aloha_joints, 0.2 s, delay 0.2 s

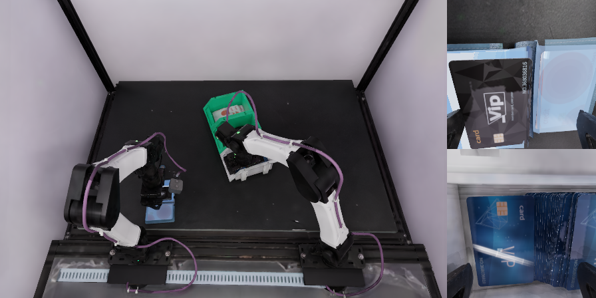R joints 45 121 88 -52 12 23, 320 -37 41, 21 -9 -97, 35 -93 16, 79. L joints -7 89 46 -57 2 79, 192 272 38, -18 -2 -98, -98 -7 18, 86. Camera -170 11 970, 51 3 -86, 2 -100 -2
[-0.118, 1.559, 0.808, -0.997, 0.036, 1.374, 0.99, 0.784, 2.111, 1.543, -0.910, 0.205, 0.404, 0.92]

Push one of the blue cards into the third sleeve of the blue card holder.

[-0.112, 1.574, 0.810, -0.959, 0.022, 1.377, 1.00, 0.791, 2.108, 1.581, -0.929, 0.205, 0.412, 0.93]
